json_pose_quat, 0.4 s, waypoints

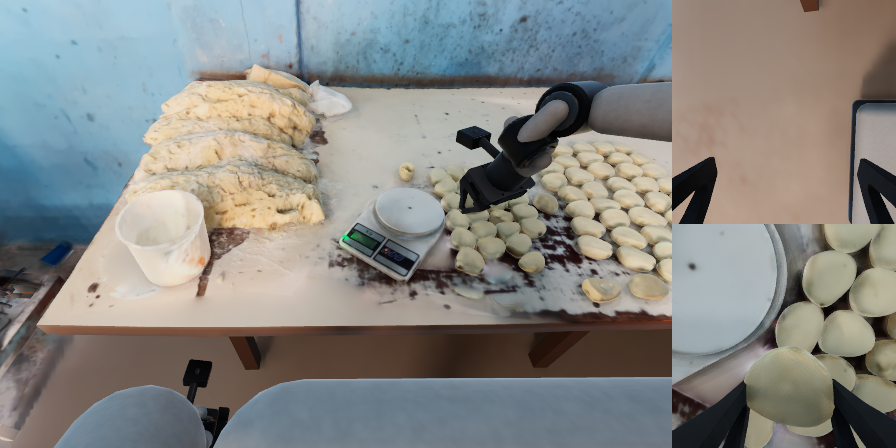R 523 -206 92, 30 13 -95, 41 -91 1, 48. L 238 339 -227, 32 22 -92, -2 -97 -24, 89. Base. Camera 62 60 515, 70 -1 -72, -1 -100 0
{"right": {"position": [0.523, -0.206, 0.092], "rotation": [0.031, -0.964, -0.209, -0.162], "gripper": 0.048}, "left": {"position": [0.238, 0.339, -0.227], "rotation": [0.117, -0.979, 0.027, -0.162], "gripper": 0.089}, "base": [0.000, 0.000, 0.000]}

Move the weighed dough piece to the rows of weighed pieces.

{"right": {"position": [0.464, -0.351, 0.072], "rotation": [0.006, -0.985, -0.058, -0.164], "gripper": 0.047}, "base": [0.000, 0.000, -0.001]}
